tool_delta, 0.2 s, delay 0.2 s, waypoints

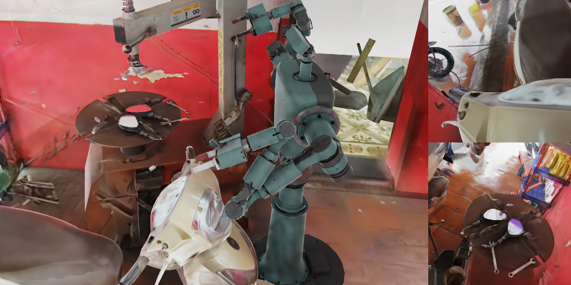R 103 796 2069, -93 35 -8, -19 -28 94, 86. L -46 864 1154, -93 37 -9, 3 31 95, 86. Camera 1334, 0 56 83, 100 0 0

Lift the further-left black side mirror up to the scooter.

R505497510499496508500
